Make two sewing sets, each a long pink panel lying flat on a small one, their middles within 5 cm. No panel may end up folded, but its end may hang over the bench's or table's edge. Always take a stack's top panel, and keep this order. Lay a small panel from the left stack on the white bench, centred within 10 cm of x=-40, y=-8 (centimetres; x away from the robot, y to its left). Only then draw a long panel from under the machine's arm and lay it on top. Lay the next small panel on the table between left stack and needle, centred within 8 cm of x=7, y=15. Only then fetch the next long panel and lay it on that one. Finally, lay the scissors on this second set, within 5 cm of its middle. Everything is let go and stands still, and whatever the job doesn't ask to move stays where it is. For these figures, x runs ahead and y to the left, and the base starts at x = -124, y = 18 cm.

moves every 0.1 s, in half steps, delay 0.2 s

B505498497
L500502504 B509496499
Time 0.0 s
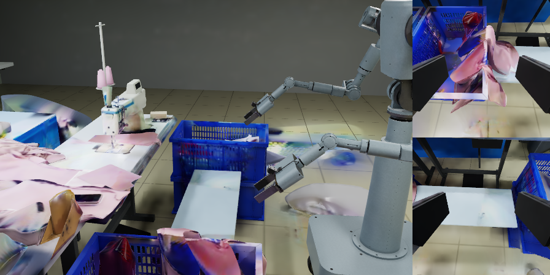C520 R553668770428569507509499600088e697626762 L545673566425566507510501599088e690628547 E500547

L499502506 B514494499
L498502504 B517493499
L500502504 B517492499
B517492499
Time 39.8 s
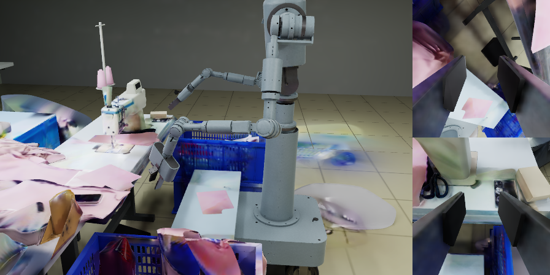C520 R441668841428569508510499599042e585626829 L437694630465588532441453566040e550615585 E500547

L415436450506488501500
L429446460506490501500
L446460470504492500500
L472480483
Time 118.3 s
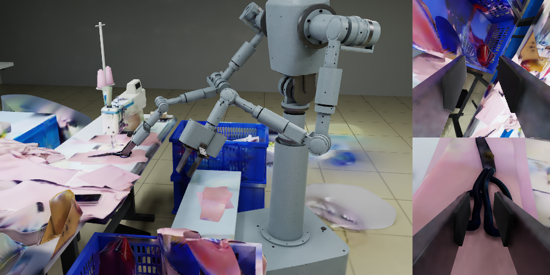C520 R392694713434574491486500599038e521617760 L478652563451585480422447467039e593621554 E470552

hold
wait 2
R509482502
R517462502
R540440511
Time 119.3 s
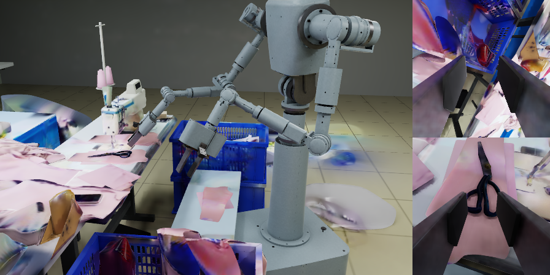C520 R404677714434574490486500599037e531622767 L478652563451585480422447467039e593621554 E470552

R570424526
R557440521
R541454515
R523476509
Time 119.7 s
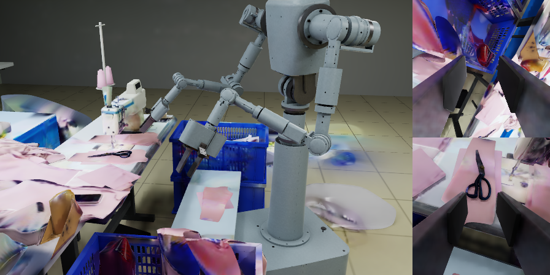C520 R418661720433574490486500599037e540624774 L478652563451585480422447467039e593621554 E470552

R505496503
hold
hold
hold
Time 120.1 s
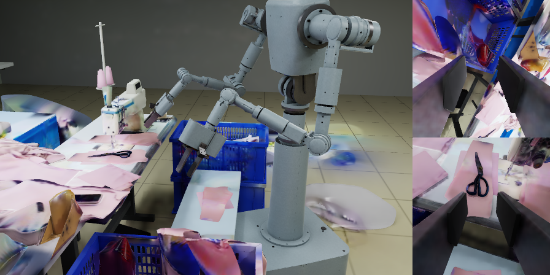C520 R421658721433574490486500599037e543625776 L478652563451585480422447467039e593621554 E470552

hold
hold
hold
hold
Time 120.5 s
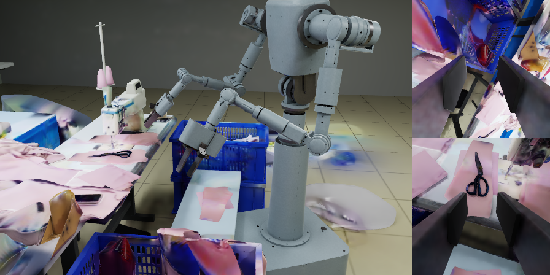C520 R421658721433574490486500599037e543625776 L478652563451585480422447467039e593621554 E470552

hold
hold
hold
hold
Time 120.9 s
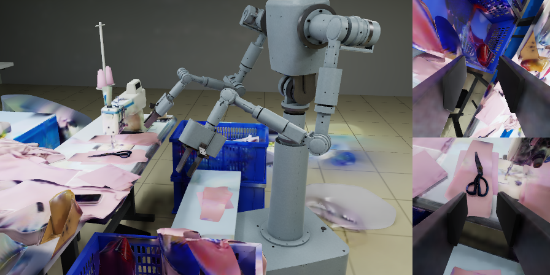C520 R421658721433574490486500599037e543625776 L478652563451585480422447467039e593621554 E470552

hold
hold
hold
hold
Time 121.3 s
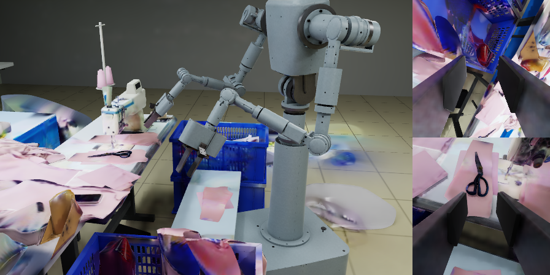C520 R421658721433574490486500599037e543625776 L478652563451585480422447467039e593621554 E470552

done
